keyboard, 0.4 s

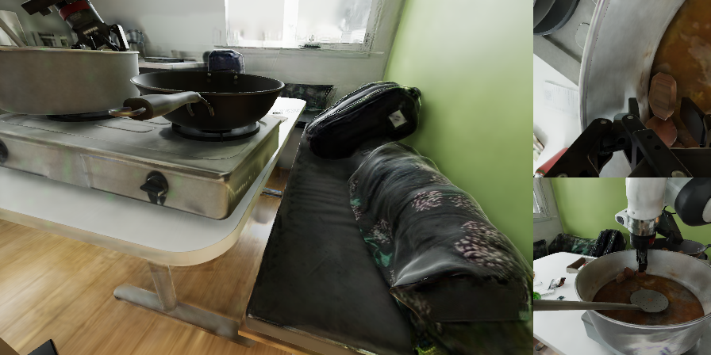R -418 62 690, 42 90 7, -89 43 -17, 46. Camera 287, 2 50 87, 100 -5 0

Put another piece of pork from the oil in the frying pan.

> a1 f9 x1
